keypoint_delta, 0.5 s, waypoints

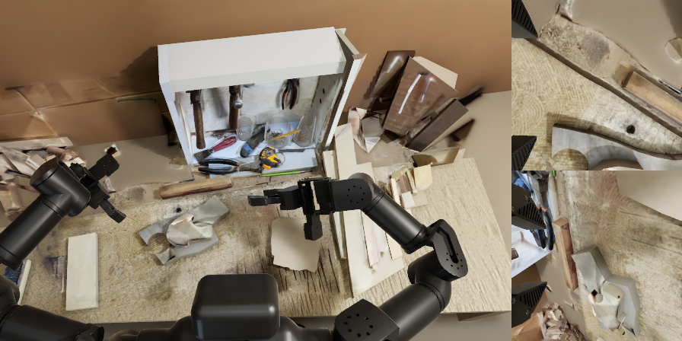R 12 1053 485, -68 66 31, -71 -50 -50, 66. L -448 1101 468, 10 99 9, 68 0 -74, 108. Camera 1223, 0 88 48, 100 -1 0

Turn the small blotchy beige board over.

R382524495453477488507508415 L500500500497500503503500496
